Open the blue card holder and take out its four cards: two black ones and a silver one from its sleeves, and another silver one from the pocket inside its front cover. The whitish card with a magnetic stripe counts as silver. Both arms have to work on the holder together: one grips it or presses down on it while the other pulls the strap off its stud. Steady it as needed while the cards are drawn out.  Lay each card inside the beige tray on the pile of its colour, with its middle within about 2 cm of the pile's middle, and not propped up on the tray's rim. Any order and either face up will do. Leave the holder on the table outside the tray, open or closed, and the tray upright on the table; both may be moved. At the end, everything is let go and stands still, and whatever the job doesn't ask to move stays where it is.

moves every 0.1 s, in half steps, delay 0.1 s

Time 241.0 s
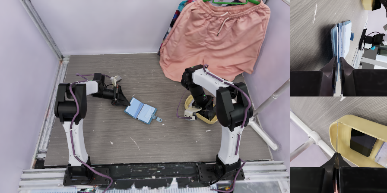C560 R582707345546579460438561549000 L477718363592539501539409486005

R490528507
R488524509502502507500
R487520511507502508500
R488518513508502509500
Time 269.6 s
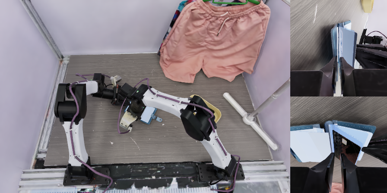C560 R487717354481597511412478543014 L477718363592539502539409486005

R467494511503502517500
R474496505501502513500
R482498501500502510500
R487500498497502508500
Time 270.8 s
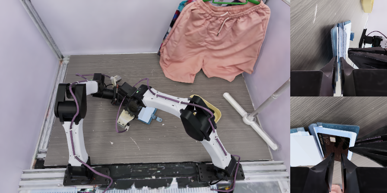C560 R482716356473595513415470543014 L477718363592539502539409486005

hold
hold
R506490499504500508517
R510480500510500517517
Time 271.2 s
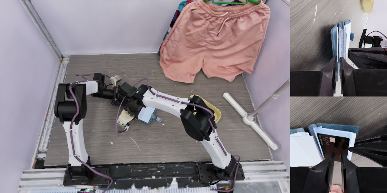C560 R482717356473595513415470543016 L477718363592539502539409486005

R514466501514500525512
R507446508518500533500
R493434520522500541528
R486428522524500545528
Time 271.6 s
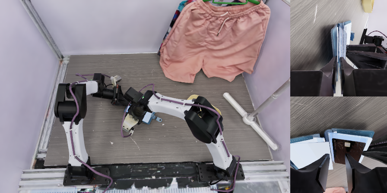C560 R486719352468594514416465542034 L477718363592539502539409486005

R485432527526500546521
R484436528527502545500
R482436529529502546500
R479434529527502547500
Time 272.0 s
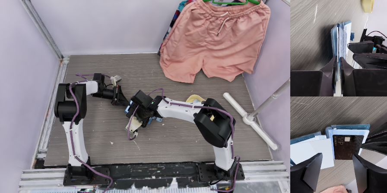C560 R488718351455587520423450539058 L477718363592539502539409486005

R479442529525502543500
R479450532523502539500
R480460530521502535500
R483472527521502533500
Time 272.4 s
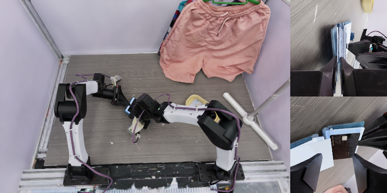C560 R487717352443578526431437535058 L477718363592539502539409486005

R489482522515502526500
R491490518511502518500
R497498515506502512500
R499502512504502508500
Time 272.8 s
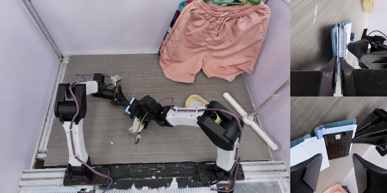C560 R486716353436570531437429531058 L477718363592539502539409485005

R503508510501502506500
R508512506
R514518505
R515522503
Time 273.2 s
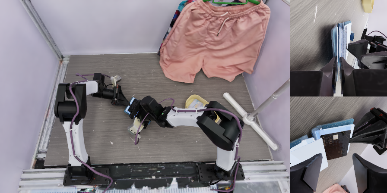C560 R485715354434567533439426529058 L477718363592539502539409486005

R516522502
R516522502
R516522502495502496500
R516522502494502495500
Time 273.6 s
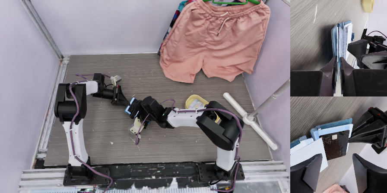C560 R485715354432565534441424528058 L477718363592539502539409486005

R517524500495502494500
R517524500495502494500
R517522500495502494500
R517522500495502494500
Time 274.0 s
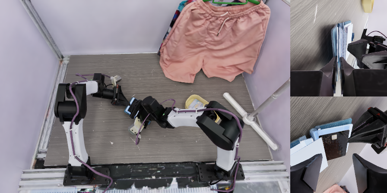C560 R485715354431565533442424528058 L477718363592539502539409486005

R517522500496502492500
R516522499496502492500
R516522499498504493500
R513520499498504493500
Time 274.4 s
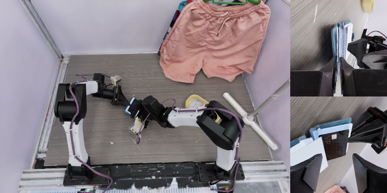C560 R485715354431565532442424529058 L477718363592539502539409486005

R513518499498502493500
R511518498498502493500
R511518498498502493500
R511518498498502493500
R511518498498502493500
R511518498498502493500
R511518498498502493500
R511518498498502493500
R511518498498502493500
R511518498498502493500
R516514495498502493500
R523510492498502493500
R527514490496502492500
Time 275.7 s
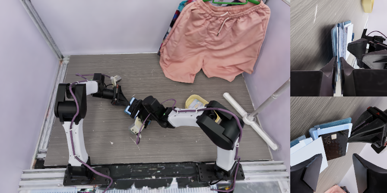C560 R485715354430564533443423528058 L477718363592539502539409486005

R531516488496502492500
R528516488496502492500
R521516488496500492500
R515514489494500491500
